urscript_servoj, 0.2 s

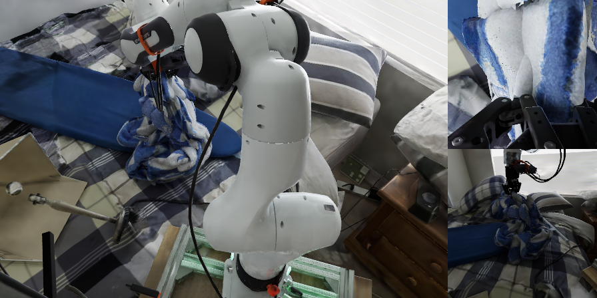R joints 18 27 27 -105 -18 134 21, 494 450 297, 8 7 -99, -54 84 1, 30. Camera -264 14 1067, 56 17 -81, 27 -96 -1
servoj([0.3143, 0.4642, 0.4684, -1.8282, -0.3093, 2.3385, 0.3741])
rq_move(167)

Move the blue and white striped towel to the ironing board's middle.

servoj([0.3420, 0.5371, 0.4301, -1.8375, -0.3591, 2.4110, 0.4057])
rq_move(254)
